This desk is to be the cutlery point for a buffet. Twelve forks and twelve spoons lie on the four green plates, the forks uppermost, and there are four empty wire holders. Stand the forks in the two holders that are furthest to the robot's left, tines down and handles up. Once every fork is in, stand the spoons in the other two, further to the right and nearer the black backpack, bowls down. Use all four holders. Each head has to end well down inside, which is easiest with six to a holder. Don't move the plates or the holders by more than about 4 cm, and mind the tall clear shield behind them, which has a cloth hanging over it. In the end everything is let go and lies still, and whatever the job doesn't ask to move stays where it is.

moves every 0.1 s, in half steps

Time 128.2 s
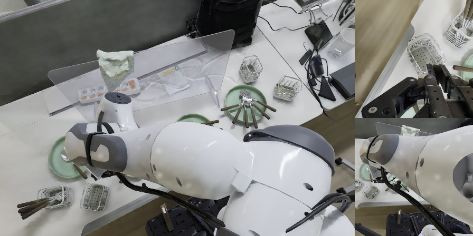C568 R426700271462579452420498560015e531580248

R381468453466506520490
R381468455466504520490
R381468455468504520490
R379468457468504520490
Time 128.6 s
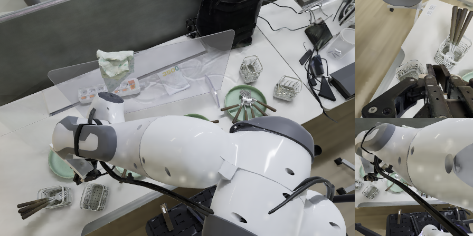C568 R413695266454570445422498563015e528582252

R377468457468504520490
R377468457466504520490
R377468457466504520490
R379468459466504522490
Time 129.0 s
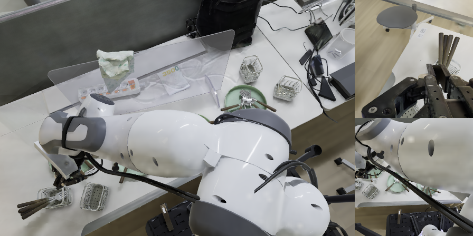C568 R400690262447559439424498565015e523585257

R379470459466504522490
R379472459468504522490
R379474457468504520490
R402482465475502516490
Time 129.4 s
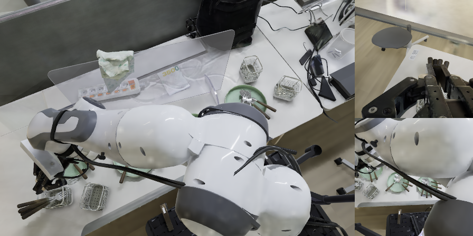C568 R387686257441548435425498566015e518589262

R410486465477502514490
R416490468479502512490
R420490468479504510490
R428494470481504509490
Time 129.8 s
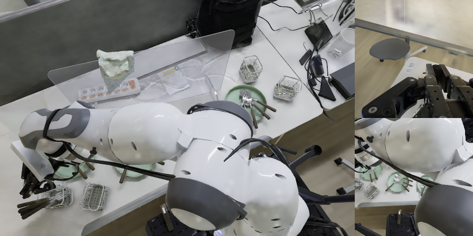C568 R380684254439541432425498566015e514593265

R434498473483504507490
R442502476485504507490
R446504478488504505490
R448504478488504505490
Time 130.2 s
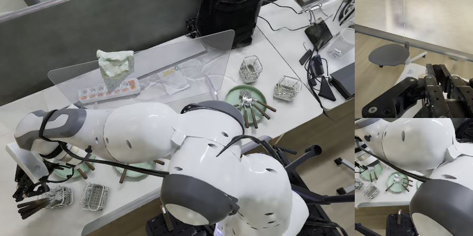C568 R376684252438538431425498566015e512595266

R451504478488504503490
R453504478490504503490
R453506478490504503490
R457506479490504503490
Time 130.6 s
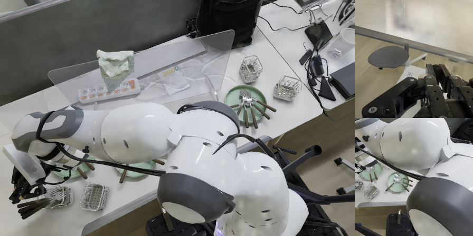C568 R373684251438537431425498566015e510596267

R461506481490504501490
R465506485490504501490
R467504487492506501490
R469504490492506501490
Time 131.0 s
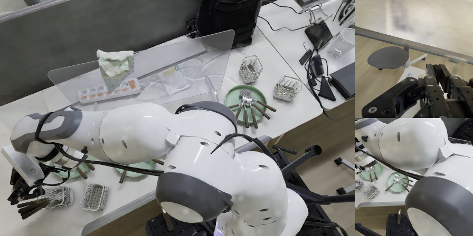C568 R372684250438536431425498567015e509597267

R469504488492504501490
R475506488492502501490
R481506493494502502490
R488504499
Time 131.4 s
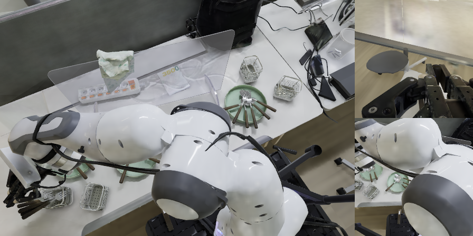C568 R369685248436534430426500568015e507599268

R496500502
R500496502
R504494500
R504494500
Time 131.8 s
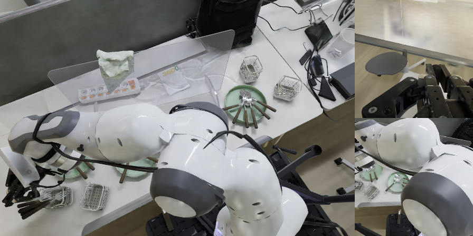C568 R368685249436533431427500568015e506600269

R506496498
R506498500
R506498500
R506498500
R506498500
R506498500
R506498500
R506500500
R508500501
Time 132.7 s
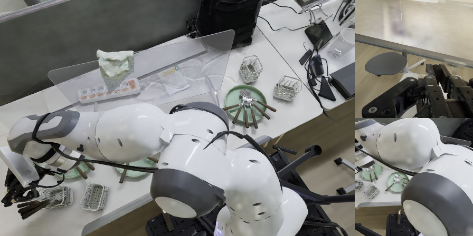C568 R368684249436533431427500568015e507600268

R508502499
R508504499
R506502498
hold
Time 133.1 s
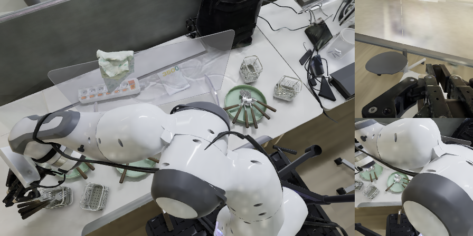C568 R369685249436533431427500568015e507600268

hold
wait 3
R502516502
R504532504
R506548506
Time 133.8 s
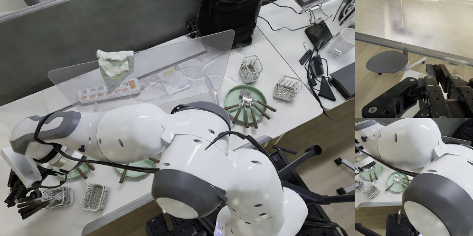C568 R370686249436534431426500568015e507600268

R503560508
R497566508
R493566508
R489554507
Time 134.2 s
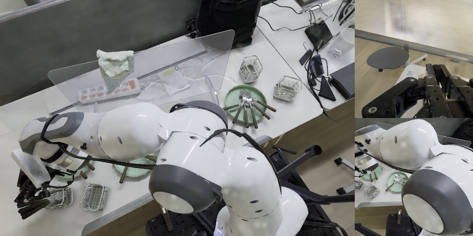C568 R372693249437534431426500567015e506601270

R487548507
R485540507
R485536507
R483534507
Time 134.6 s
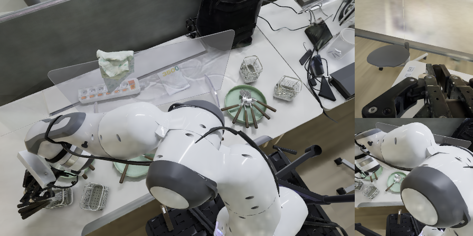C568 R373698249437534430426501567015e505604272

R483530509
R481530509
R481528509
R481530509
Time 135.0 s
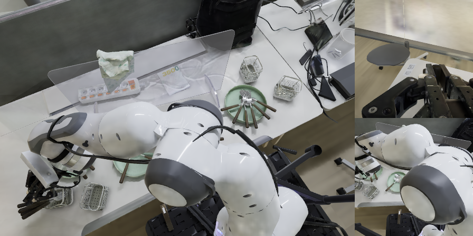C568 R373701250437534430426501567015e504605273

R479524506
R479520506
R477516506
R477514508
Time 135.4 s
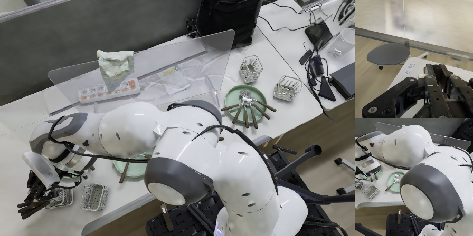C568 R374702250437534430426501567015e504605273

R477514508
R477514508
R479512506
R484510503
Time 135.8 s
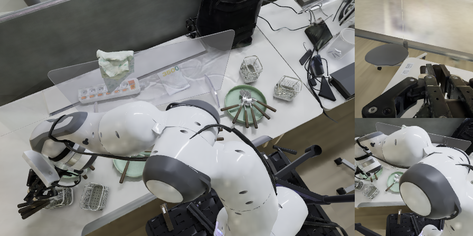C568 R372704251436533431427500568015e503607274

R488506499
R494502496
R498498496
R502496498
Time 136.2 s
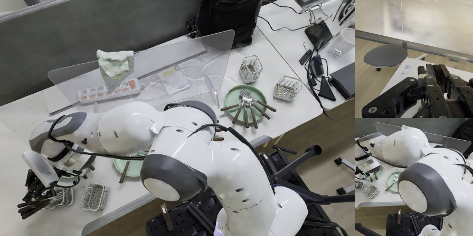C568 R370705250436533430427500568015e502609275

R504496500
R506496502
R506498500
R506496500
R506496500
R506496498
R506496498
R506496498
R506498498
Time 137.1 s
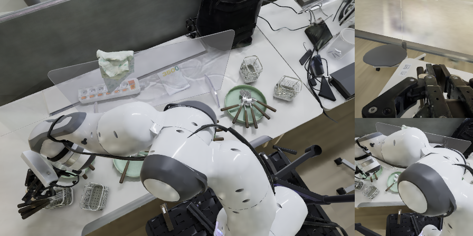C568 R370704251436533431427500568015e502609274

R506500498
R506500496
R506502496
R504500498
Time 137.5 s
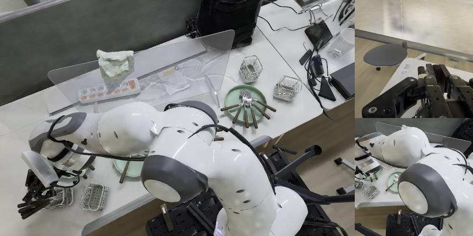C568 R371704251436533431427500568015e502608274

hold
hold
hold
hold
R500500500500500500516
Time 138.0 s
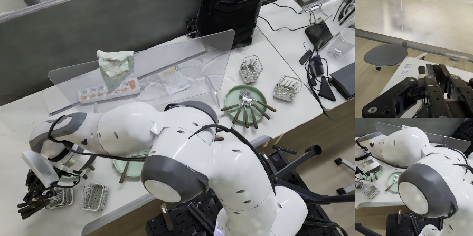C568 R371704251436533431427500568015e502608274

R500500500500500500516
R500500500500500500516
R500500500500500500507
hold
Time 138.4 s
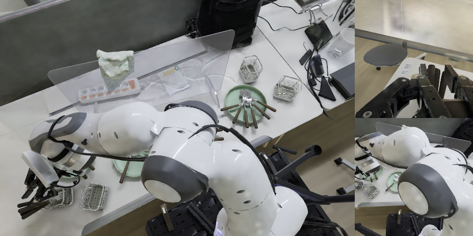C568 R371704251436533431427500568031e502608274

hold
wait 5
R506490506
R511478513
R526460524500498498500
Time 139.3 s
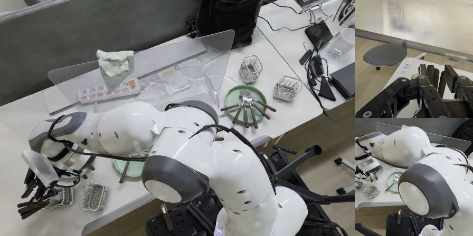C568 R371703252436533431427499568031e503607274

R540444531
R561446537504490494500
R579456538507484490500
R593480537511478487500
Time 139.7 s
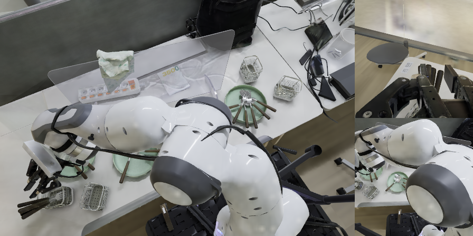C568 R378696258438536430425499566031e508601273

R600498536513476485500
R602514532515474485507
R600520530515474485507
R598524527515474487509
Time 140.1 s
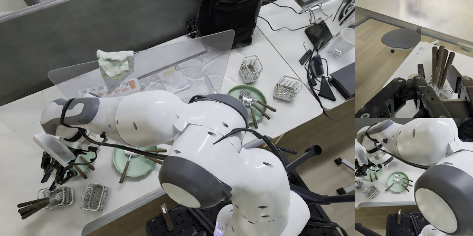C568 R392697264449545427418499557038e513597272

R596524527515474487500
R596524529517474487507
R596522529517472487500
R596520531517472489508
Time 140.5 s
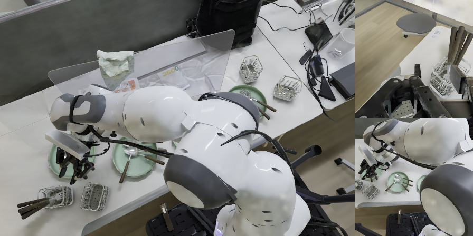C568 R403700268459552425412500548046e516595271

R596518531517472489500
R598518533519472491506
R598518533519472493500
R598516533520470496506
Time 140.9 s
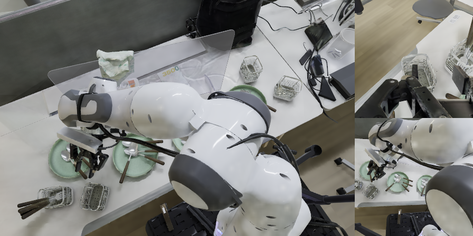C568 R416703274471561426407502538053e518593270

R598516533520470496500
R598516533520468498507
R598516533520468498500
R600516536520468500508
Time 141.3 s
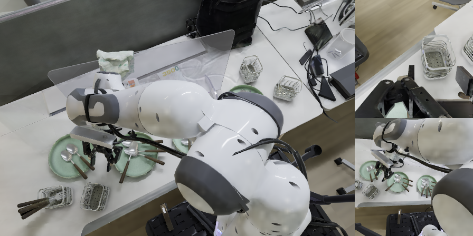C568 R431706280483569430403501525061e522590268

R600516536520470500500
R600514536518470499507
R600514536518468499500
R598514535520468500507
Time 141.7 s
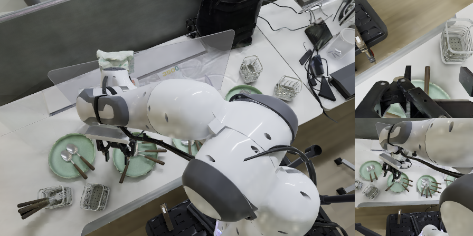C568 R445708286492576435401501514069e525587266

R597514537520468500500
R597514537520468502507
R595514539520468502500
R595516539522468504507
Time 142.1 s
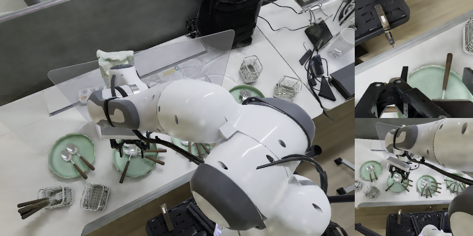C568 R459710291501581441400502501077e529585263

R593516541524470504500
R593518543524470504508
R593518543524470506500
R593518545524468506507
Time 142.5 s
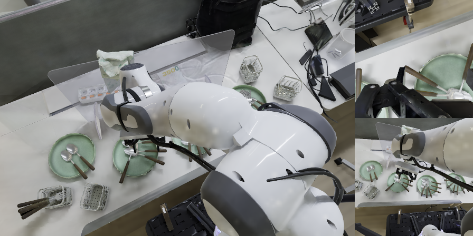C568 R472712297506586450400501490085e533582259

R593518545524468506500
R591516545524468506500
R591516545524470506500
R591516545523470508500
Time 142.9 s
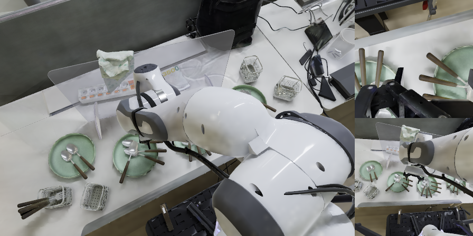C568 R485714303509591459402501480088e537580255

R591516545521468508500
R591514545521468508500
R591514545521468508500
R589514547523468508500
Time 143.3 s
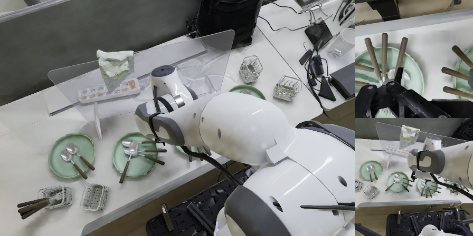C568 R499717308510594469405500470088e541578250

R589514547523468508500
R589512547521468508500
R587512545521470508500
R562508535516474507500
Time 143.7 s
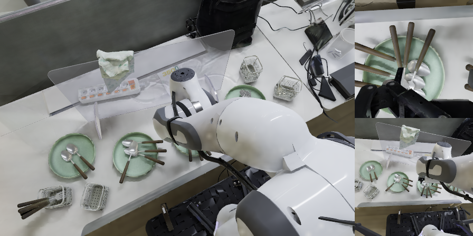C568 R512719314509597478408499461088e545577247

R556506532516476505500
R548504534514476505500
R546504534514476505500
R540504531512480503500
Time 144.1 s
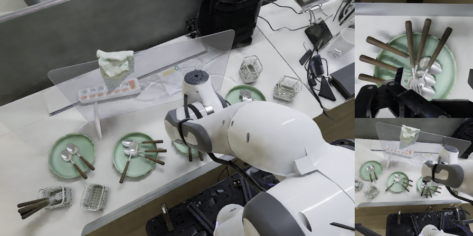C568 R519720317507598484411499455088e547576245

R534504529512480503500
R528504526510482501500
R524502524510482501500
R522502524508484501500
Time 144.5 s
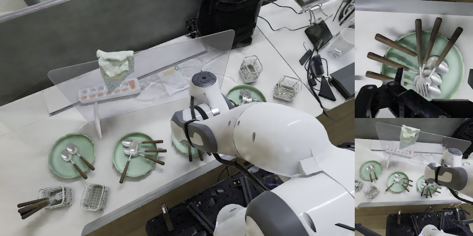C568 R523721318506599487412499452088e548576244

R520500524508484501500
R520500524508484501500
R520500524508484501500
R518500521506484500500
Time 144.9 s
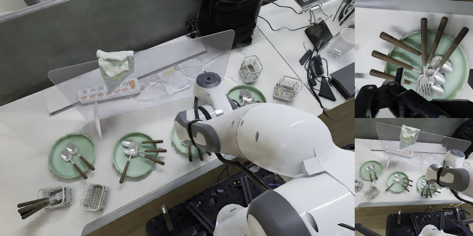C568 R525721319505599489413499450088e549576244

R515500519506486500500
R509498519506488498500
R505498518504488498500
R505498516504488498500
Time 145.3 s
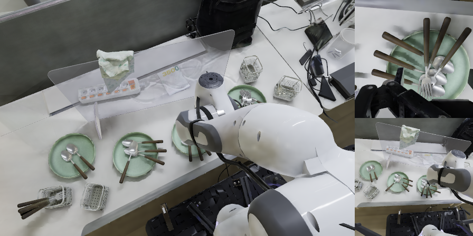C568 R526721320505599489414499450088e549576244

R505498516504488498500
R503498516504490498500
R501498512502494498500
R499500508
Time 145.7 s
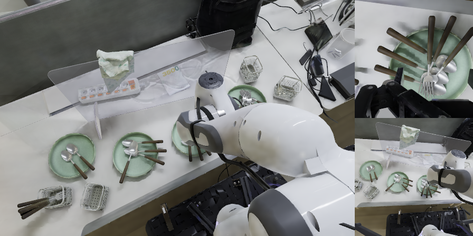C568 R527721321506599491416500446088e549576244

R498500506
R496500504
R496500504
hold
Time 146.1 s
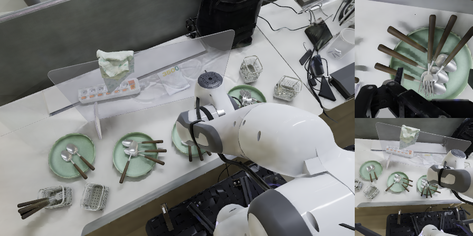C568 R526721322506599492416501445088e549576244

hold
hold
hold
hold
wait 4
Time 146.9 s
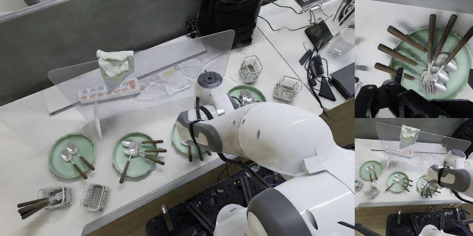C568 R526721322506599492416501445088e549576244

hold
hold
hold
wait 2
R507514486500500500460
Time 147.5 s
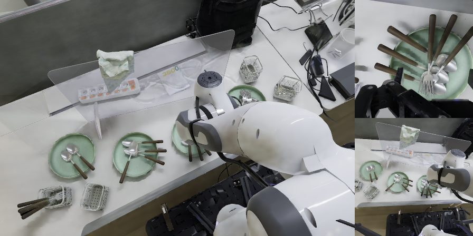C568 R526721322506599491416500445087e549576245

R514526473500500500460
R521544457500502500460
R526556448502502502460
R528564446504502502468
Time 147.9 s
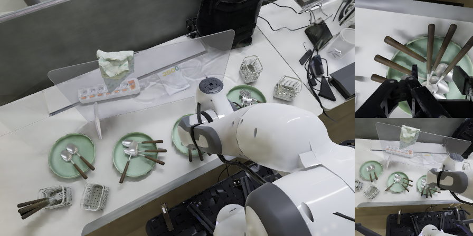C568 R529726317507599489416500446048e548576246

R530566446504500502478
R530568448506500502489
R530568452
R527568460
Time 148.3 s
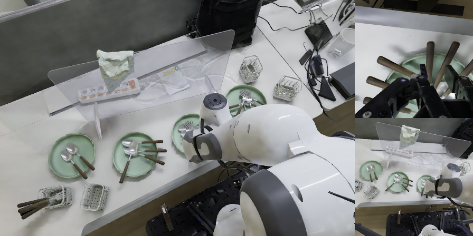C568 R532735310506599489415500447032e547577250

R525564468
R520556475
R515550483
R513542489
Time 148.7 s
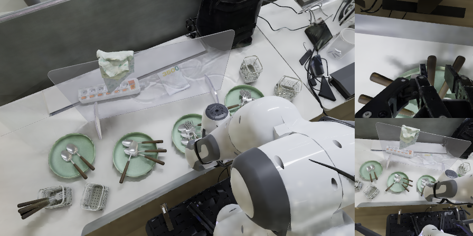C568 R534744306506599490416499446032e545580258

R511534493
R510530495
R510522497
R510520499
